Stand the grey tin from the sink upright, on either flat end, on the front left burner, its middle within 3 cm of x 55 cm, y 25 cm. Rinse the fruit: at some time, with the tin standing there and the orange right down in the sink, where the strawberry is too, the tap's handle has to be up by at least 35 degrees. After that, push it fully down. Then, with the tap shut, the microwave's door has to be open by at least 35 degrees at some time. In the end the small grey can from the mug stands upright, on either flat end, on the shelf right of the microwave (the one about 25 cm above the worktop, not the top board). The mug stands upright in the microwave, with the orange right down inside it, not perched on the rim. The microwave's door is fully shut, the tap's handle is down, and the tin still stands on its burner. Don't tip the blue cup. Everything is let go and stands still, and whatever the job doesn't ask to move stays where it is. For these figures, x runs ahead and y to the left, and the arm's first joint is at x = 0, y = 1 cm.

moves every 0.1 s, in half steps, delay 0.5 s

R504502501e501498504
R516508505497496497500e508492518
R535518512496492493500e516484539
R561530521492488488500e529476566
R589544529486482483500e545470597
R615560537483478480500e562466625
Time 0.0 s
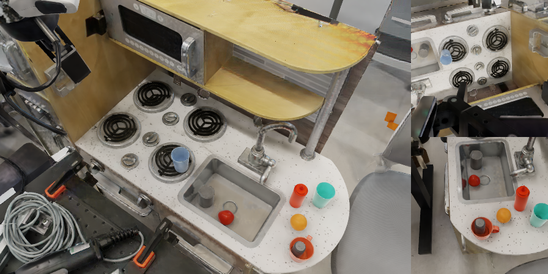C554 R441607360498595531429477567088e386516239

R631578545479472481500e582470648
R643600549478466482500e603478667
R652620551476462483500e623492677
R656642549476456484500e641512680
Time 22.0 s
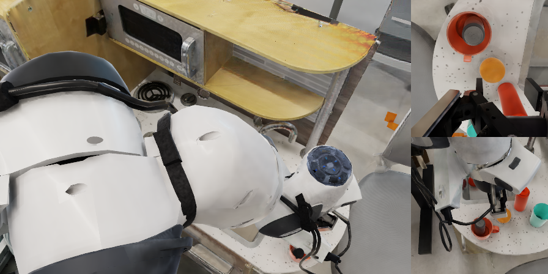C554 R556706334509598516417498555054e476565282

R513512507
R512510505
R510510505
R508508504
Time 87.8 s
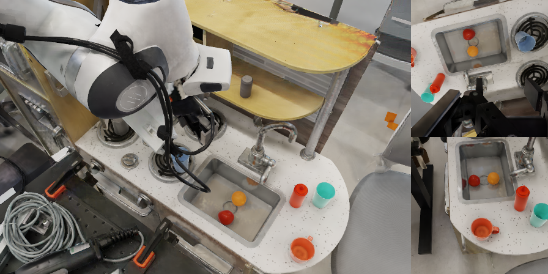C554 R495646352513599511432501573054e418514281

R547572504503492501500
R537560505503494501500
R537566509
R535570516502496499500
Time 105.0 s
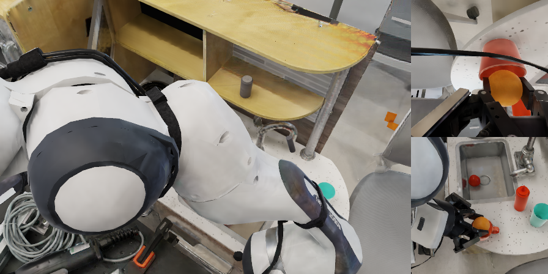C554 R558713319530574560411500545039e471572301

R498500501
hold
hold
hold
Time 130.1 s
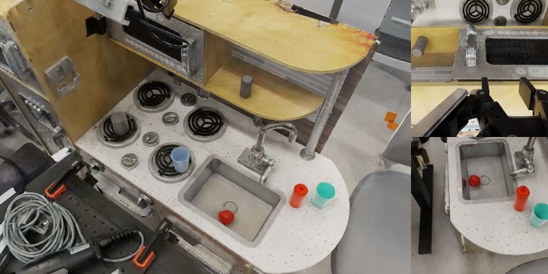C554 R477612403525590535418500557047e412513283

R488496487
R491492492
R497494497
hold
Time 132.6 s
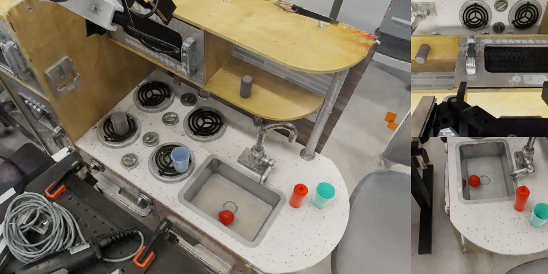C554 R473612399524590535418500557088e409512278

hold
hold
hold
hold
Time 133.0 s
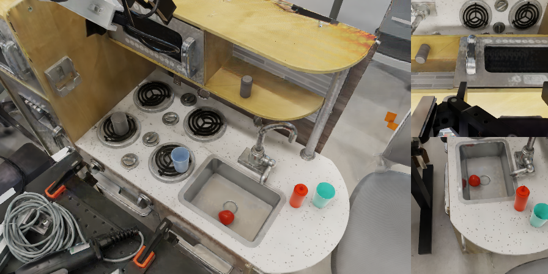C554 R473612399524590535417500556088e409512278

hold
hold
hold
hold
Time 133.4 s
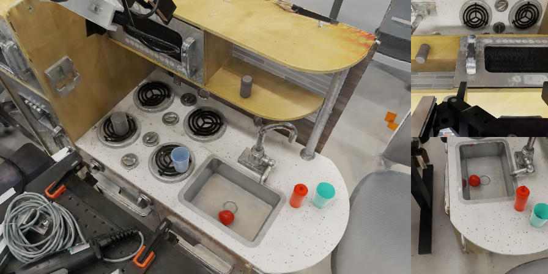C554 R473612399524590535417500556088e409512278

done
